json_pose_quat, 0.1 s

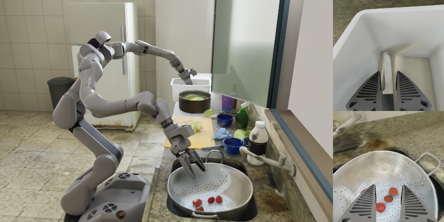R 621 -639 228, 57 -36 -74, -53 -85 0, 69. L 602 684 203, 54 20 -82, 17 -98 -12, 43. Camera 604 -1763 920, -10 93 -34, 99 11 0
{"right": {"position": [0.621, -0.639, 0.228], "rotation": [0.101, 0.897, -0.254, 0.347], "gripper": 0.069}, "left": {"position": [0.602, 0.684, 0.203], "rotation": [0.085, -0.951, -0.066, -0.290], "gripper": 0.043}}

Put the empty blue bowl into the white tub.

{"right": {"gripper": 0.070}, "left": {"position": [0.593, 0.683, 0.252], "rotation": [0.081, -0.952, -0.071, -0.286], "gripper": 0.045}}
